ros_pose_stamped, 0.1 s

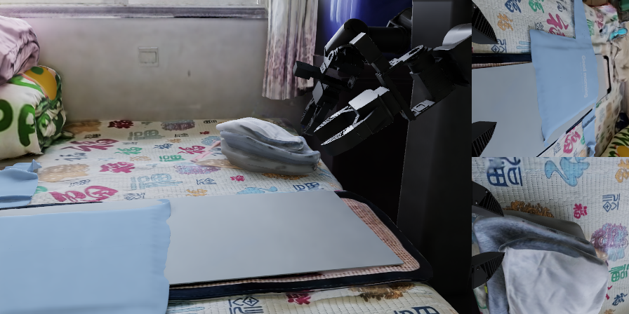R 244 -307 161, 34 -34 -88, -7 -94 34, 49. L 366 231 256, 80 -10 -59, -13 -99 -1, 94. Camera 592 1034 494, -9 -95 -30, -100 10 0
right_pose: {position: {x: 0.2438, y: -0.3071, z: 0.1614}, orientation: {x: 0.968, y: -0.005, z: 0.177, w: 0.175}}
right_gripper: {position: 0.0485}
left_pose: {position: {x: 0.3660, y: 0.2314, z: 0.2556}, orientation: {x: 0.889, y: -0.062, z: 0.452, w: 0.024}}
left_gripper: {position: 0.0944}

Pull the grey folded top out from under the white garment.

right_pose: {position: {x: 0.2413, y: -0.3072, z: 0.1438}, orientation: {x: 0.969, y: -0.003, z: 0.173, w: 0.174}}
right_gripper: {position: 0.0478}
